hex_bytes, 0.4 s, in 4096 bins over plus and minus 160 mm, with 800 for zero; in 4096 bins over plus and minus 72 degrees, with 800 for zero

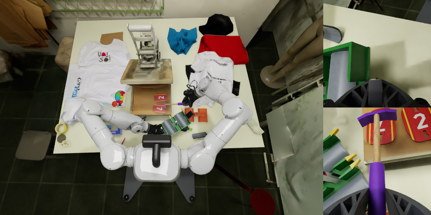R 152 1130 408, -54 83 -16, 7 24 97, 19. L -10 1234 204, 66 74 -10, -70 57 -43, 10. Camera 1343, -1 95 32, 100 1 0

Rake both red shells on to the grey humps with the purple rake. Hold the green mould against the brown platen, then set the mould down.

800800800800800800FFF8097118B581F7DB7CDFFF
